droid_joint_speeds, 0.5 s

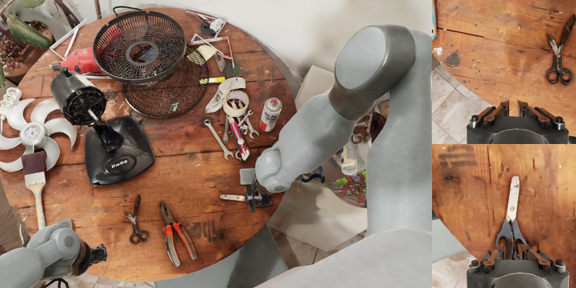R joints 48 65 -136 118 99 -21 11, 295 -200 24, 0 1 -100, 93 -36 0, 26. L joints 121 41 -45 -115 -140 24 -30, 307 299 80, 0 0 -100, -11 -99 0, 16. Camera 135 22 1075, 34 -15 -93, -41 -91 0

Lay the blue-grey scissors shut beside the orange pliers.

[-0.04, 0.04, -0.02, -0.03, 0.01, 0.04, 0.01, 0.71, 0.00, 0.00, 0.00, 0.00, 0.00, 0.00, 0.00, 0.83]
